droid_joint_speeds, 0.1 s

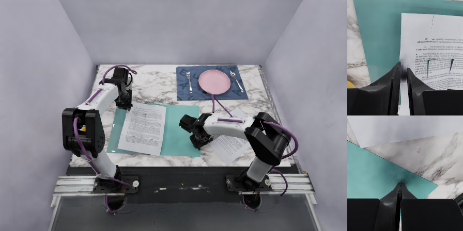R joints 51 102 59 -51 13 114, 186 -81 17, 12 -19 -97, -89 -46 -2, 0. L joints -6 101 76 -45 -4 -4, 368 280 98, 34 4 -94, 0 -100 -5, 8. Camera -108 44 852, 49 -1 -87, -1 -100 0

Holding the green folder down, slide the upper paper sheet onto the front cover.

[0.00, 0.00, 0.00, 0.00, 0.00, 0.00, 1.00, 0.32, 0.08, -0.05, 0.11, 0.10, 0.28, 1.00]
